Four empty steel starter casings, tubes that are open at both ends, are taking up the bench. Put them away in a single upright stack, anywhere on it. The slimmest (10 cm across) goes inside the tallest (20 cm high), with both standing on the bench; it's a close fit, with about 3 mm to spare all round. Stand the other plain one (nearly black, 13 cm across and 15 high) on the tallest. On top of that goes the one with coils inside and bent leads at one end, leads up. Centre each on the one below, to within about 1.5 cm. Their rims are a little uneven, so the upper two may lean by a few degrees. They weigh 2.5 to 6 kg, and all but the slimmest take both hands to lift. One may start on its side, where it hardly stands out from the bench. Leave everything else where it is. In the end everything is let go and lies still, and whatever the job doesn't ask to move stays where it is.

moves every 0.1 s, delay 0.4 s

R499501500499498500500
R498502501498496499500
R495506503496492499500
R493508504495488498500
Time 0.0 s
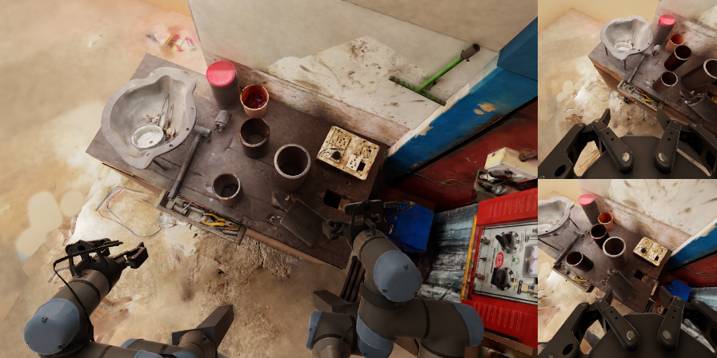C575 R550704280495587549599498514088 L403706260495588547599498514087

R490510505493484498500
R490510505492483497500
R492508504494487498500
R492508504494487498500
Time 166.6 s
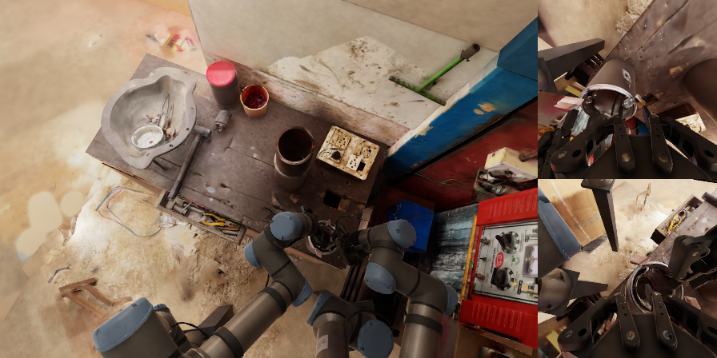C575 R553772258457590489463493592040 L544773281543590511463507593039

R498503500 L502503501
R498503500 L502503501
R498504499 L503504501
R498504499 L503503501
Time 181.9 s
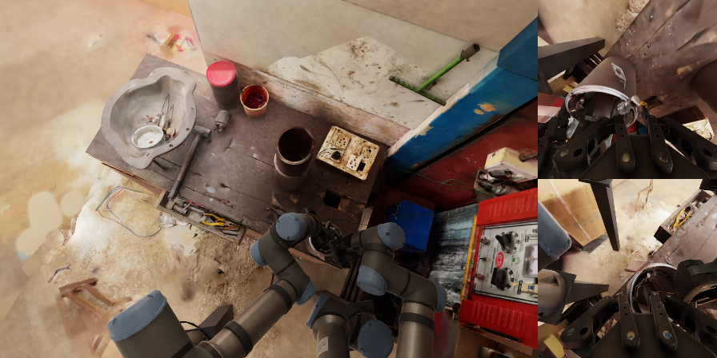C575 R550779256458590488462495593034 L547779281543590510462507592034

hold
hold
hold
R500500500500500501491 L500499500500500500491
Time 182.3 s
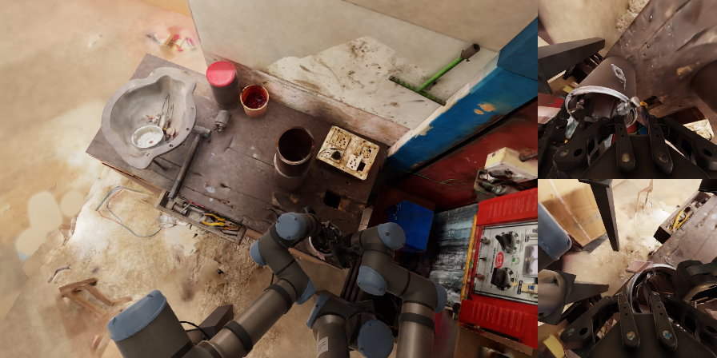C575 R550779256458590488462495593035 L547779281543590510462507592034

R500500500500500501491 L500499500500500500491
R500500500500500501492 L500499500500500500491
hold
hold
hold
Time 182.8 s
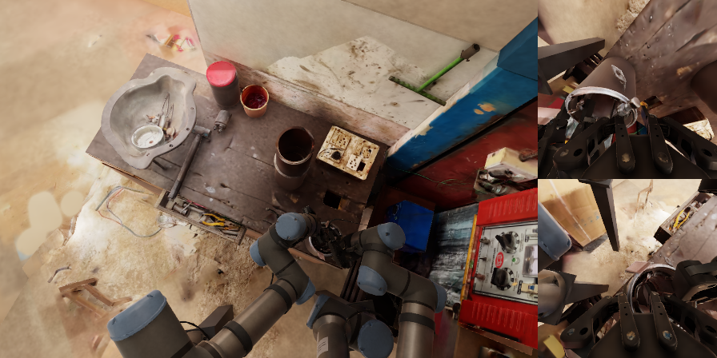C575 R550779256457590488462495593026 L547779281543590510462508592026

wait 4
R500500500500500500474 L500500501500500500474
R500500500500500500474 L500500501500500500474
R500500500500500500474 L500500501500500500475
L500500500500500500477
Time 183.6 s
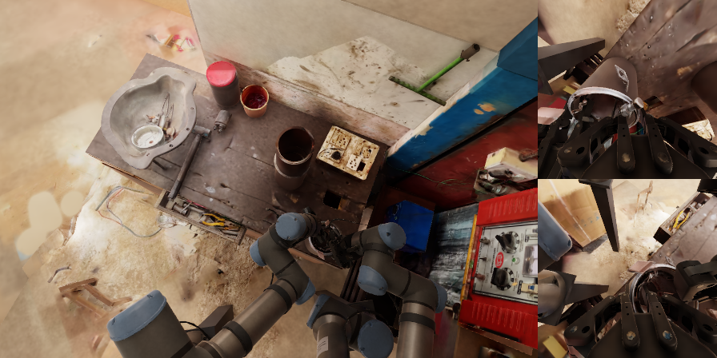C575 R550779256457590488463495593026 L547779281543590510462508592025

R500500500 L500500500500500500477
R500498499 L500500500500500500477
R500496499
R501490499 L499499501
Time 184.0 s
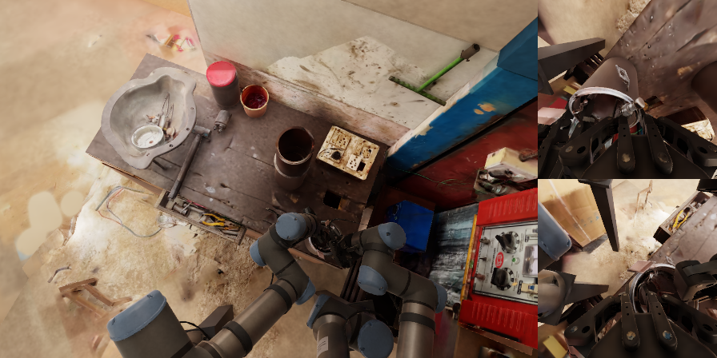C575 R550779256458590488463495593025 L547779281543590510463508592022

R500489500
R500489500
R500484502 L500499499
R499486506
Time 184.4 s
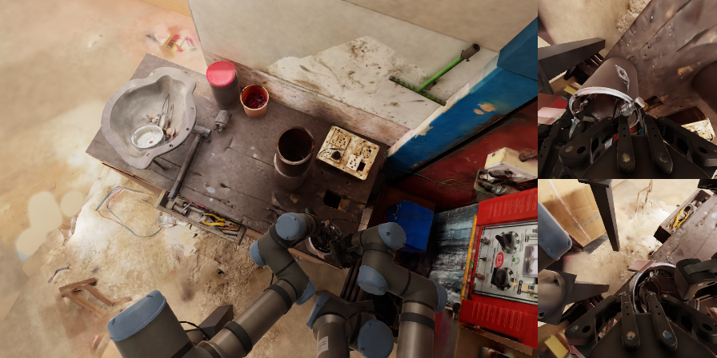C575 R550779256458590487463496593024 L547779281543590510463508593022

R502478505 L501500498
R503468500 L501500499
R503467501 L500499500
R503461499
